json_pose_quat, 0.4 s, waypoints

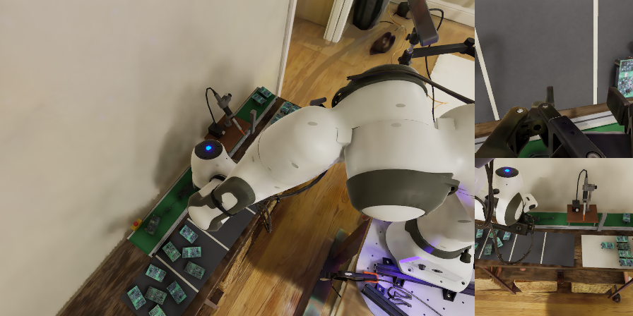R 569 203 93, 3 12 -99, 18 97 12, 59. Camera 311 430 993, 27 -43 -86, -85 -53 0
{"arm": {"position": [0.569, 0.203, 0.093], "rotation": [0.010, 0.093, 0.994, 0.062], "gripper": 0.059}}

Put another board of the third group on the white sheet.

{"arm": {"position": [0.609, 0.363, 0.076], "rotation": [0.006, 0.131, 0.989, 0.070]}}
